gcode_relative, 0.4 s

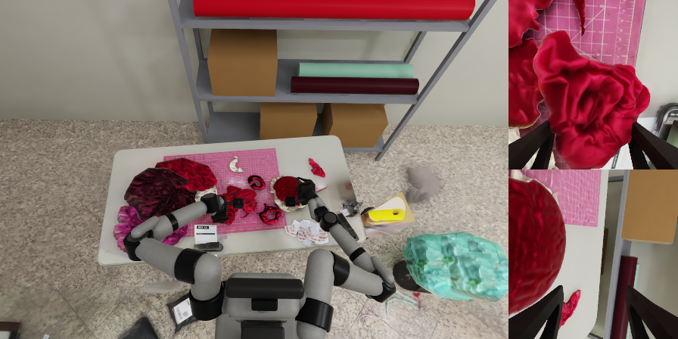R 511 -171 135, 82 38 -44, 43 11 90, 53. L 372 170 77, -6 -13 -99, -98 -17 8, 60. Camera -91 24 1344, 49 1 -87, 2 -100 0

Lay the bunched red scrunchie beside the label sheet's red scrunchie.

T1 G91 G1 X-21.1 Y27.1 Z12.0 A1.4 B-3.6 C5.9 S53.8
T2 G91 G1 X24.4 Y-44.3 Z16.9 A-2.6 B1.3 C-7.6 S53.5
